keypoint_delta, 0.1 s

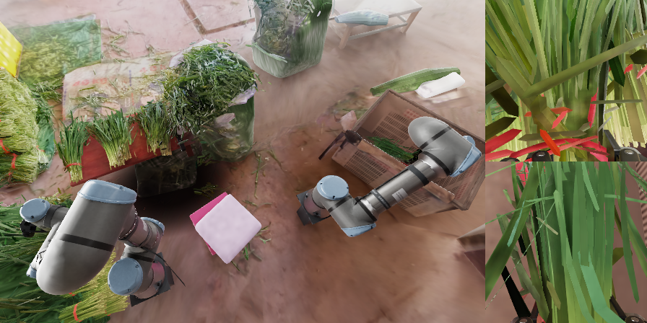R 1030 1228 687, -25 94 23, 69 1 72, 60. L -765 1028 204, -26 96 -4, -18 0 98, 46. Camera 1347, 0 88 48, 100 0 0

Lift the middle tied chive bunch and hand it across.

R499545500528500528473500471 L502498500508500460493500540
